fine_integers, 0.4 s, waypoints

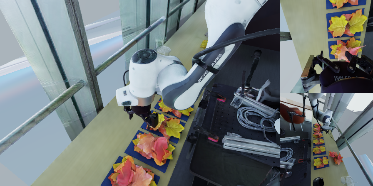R 558 263 107, 6 -5 -100, -100 7 -6, 90. Camera 345 637 682, 37 -64 -68, -87 -50 0
55830,26289,10742,-21314,22892,-1217,8964

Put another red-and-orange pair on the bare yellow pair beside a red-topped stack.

62235,12544,14535,-19065,25677,-564,8979
